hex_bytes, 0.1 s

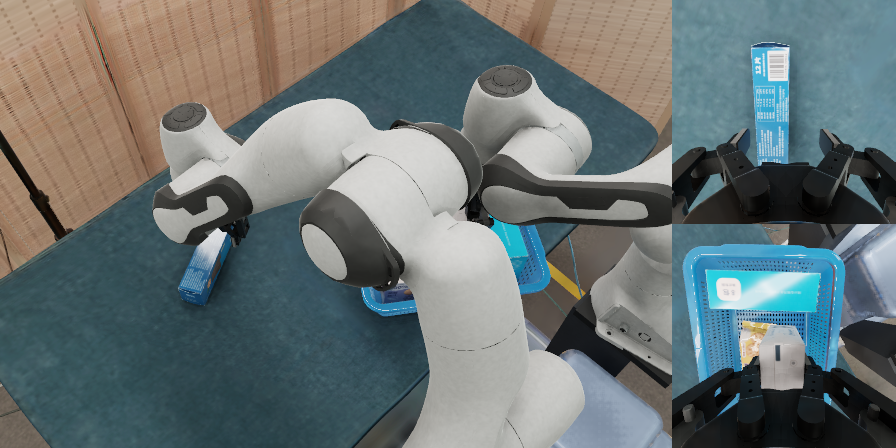R 228 966 659, 1 100 0, 17 0 -99, 38. L -231 1078 696, -1 100 0, 96 1 -26, 78. Camera 1174, 0 83 56, 100 0 0

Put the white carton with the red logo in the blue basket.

81782F8078068037FBAB38037D581C7FC7F4808132
